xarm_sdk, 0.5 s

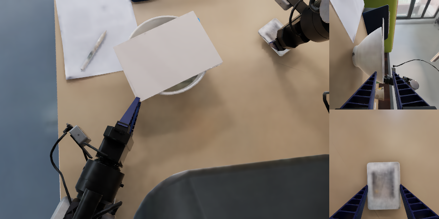R 527 -329 38, 34 21 -92, 52 -86 -1, 65. L 368 64 108, 89 -45 0, 0 0 100, 33. Camera 135 28 885, 26 -3 -96, -12 -99 0
right.set_servo_cartesian([526.6, -328.8, 37.6, -179.7, -23.8, 30.9])
right.set_gripper_position(531)
left.set_servo_cartesian([368.1, 64.0, 108.4, 90.0, 0.0, 63.0])
left.set_gripper_position(274)

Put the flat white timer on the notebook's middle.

right.set_servo_cartesian([524.5, -306.4, 102.8, -180.1, -24.1, 32.2])
right.set_gripper_position(444)
left.set_servo_cartesian([307.3, 95.5, 108.3, 90.1, -0.2, 62.9])
left.set_gripper_position(276)
